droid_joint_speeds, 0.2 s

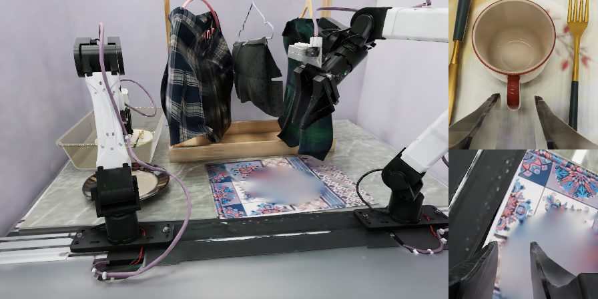R joints 42 62 64 -66 -47 -67, 94 -83 232, -28 74 -61, 88 45 14, 28. L joints 12 119 64 30 5 3, 532 408 58, 90 11 -42, 12 -99 -1, 27. Camera -544 151 439, 91 -9 -39, -10 -99 0

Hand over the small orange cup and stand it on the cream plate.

[0.00, 0.00, 0.00, 0.00, 0.00, 0.00, 0.68, 0.01, -0.60, 0.13, -0.68, 0.01, 0.00, 0.68]
